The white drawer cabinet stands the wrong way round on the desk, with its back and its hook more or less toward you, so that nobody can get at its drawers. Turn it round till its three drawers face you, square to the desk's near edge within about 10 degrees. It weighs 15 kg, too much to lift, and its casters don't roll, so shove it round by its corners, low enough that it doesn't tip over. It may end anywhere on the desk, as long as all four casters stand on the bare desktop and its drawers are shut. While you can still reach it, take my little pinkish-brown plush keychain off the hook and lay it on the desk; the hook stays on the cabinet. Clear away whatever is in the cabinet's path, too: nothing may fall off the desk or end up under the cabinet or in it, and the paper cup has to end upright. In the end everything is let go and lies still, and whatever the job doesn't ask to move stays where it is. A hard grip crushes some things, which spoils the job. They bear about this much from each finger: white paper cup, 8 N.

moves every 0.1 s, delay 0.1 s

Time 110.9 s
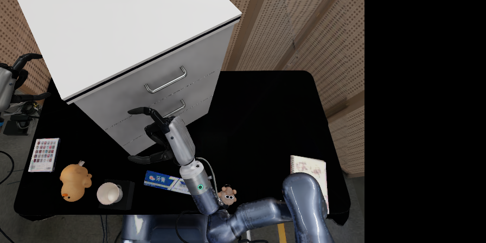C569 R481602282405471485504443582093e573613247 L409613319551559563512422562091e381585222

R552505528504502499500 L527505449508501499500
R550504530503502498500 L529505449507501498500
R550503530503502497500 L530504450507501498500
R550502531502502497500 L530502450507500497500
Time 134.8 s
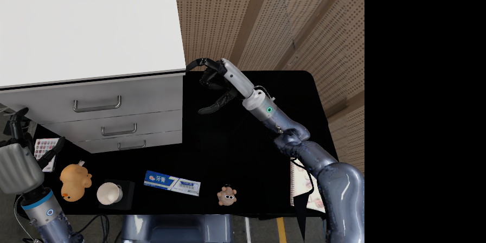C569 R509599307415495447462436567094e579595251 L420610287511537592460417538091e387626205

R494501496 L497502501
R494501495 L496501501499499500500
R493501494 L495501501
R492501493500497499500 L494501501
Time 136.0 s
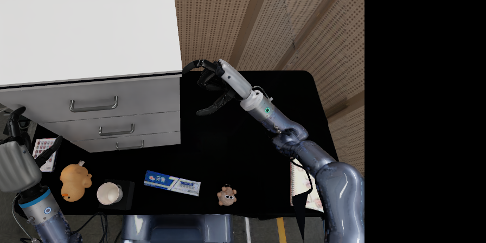C569 R508599305416495446461436566094e579595251 L417611288510538592459417539091e387625204

R503500503 L505500498
R503500503 L504500499
R502500502 L502500500
L500499500
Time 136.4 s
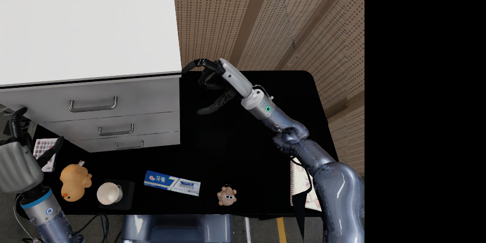C569 R509599306416496445460436566094e578596252 L418611287509539592459417539091e387626205

hold
R498502500
R496503499499499500500
R496502498 L499501500
R496500498 L497502501499499500500
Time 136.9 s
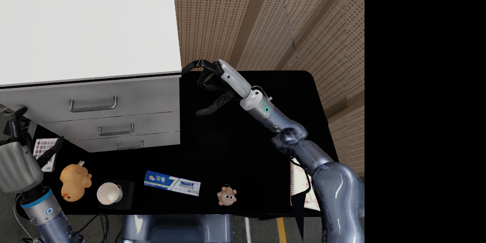C569 R508599306417495445460436566094e578596252 L419611287510538592459417539091e387626205

R496500497500499499500 L496503501
R495500496 L496503501499498500500
R494500496500497500500 L496502501
R494500495500497500500 L496501501
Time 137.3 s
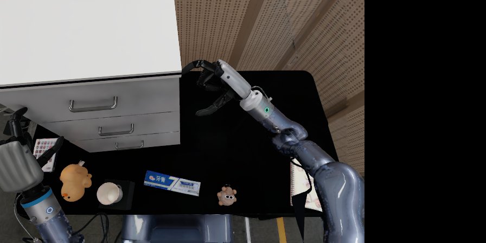C569 R508599306417495445460437566094e578595252 L418611288509539591459418539091e387626205

R493500494 L495501501
R492500493 L494501501
R491500493500497499500 L493501501499498500500
R490500492500496499500 L492501502
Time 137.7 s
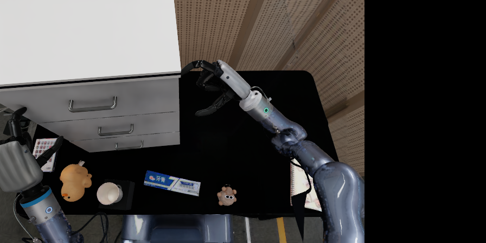C569 R508599305417495445460436566094e578595252 L418611288509539592459418539091e387626205

R489500491501496499500 L491502502
R489501491501496499500 L491502502499497500500
R489501490500496499500 L492501502499497501500
R489501490500496500500 L492501502
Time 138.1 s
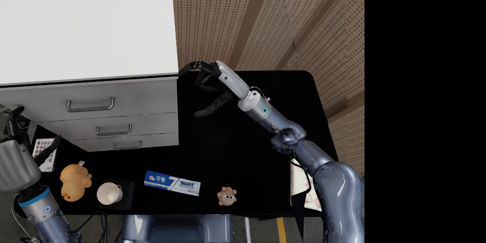C569 R506599305417495444459437566094e578595252 L416611288508540591458418539091e387625204

R489501490501496499500 L492502502
R489501490501495499500 L492501502499498500500
R488501489500495499500 L491501502499497500500
R488501489501495499500 L492502502
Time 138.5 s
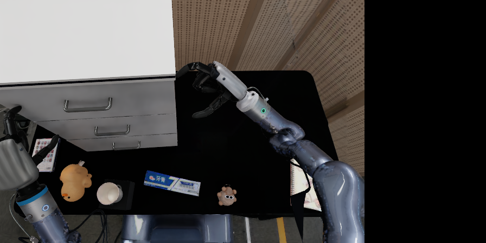C569 R505599304418495443459437565094e577595252 L414611289507540591457418539091e386625204

R488501489501495499500 L492502502
R488501489501496500500 L492501502
R487501488500495500500 L492501502499498500500
R500500500500500500500 L500500500500500500500
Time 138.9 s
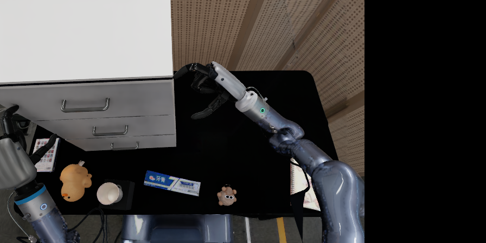C569 R504599303419495442457436564093e577595252 L413611289506540591457419539091e386624204

R500500500 L500500500
R503500503
R503499502
R502500502
